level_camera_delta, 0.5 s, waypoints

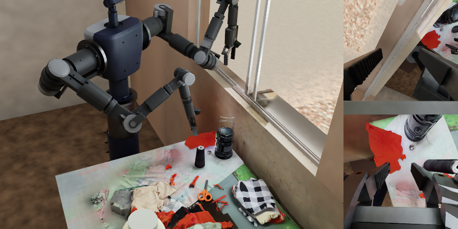R 113 1181 1577, 22 97 -2, 16 -6 -98, 48. L 306 936 1863, 1 100 -1, -54 0 -84, 74. Camera 1297, 0 56 83, 100 0 0

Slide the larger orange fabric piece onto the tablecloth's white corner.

R498497503500499500502 L499502500500500500500
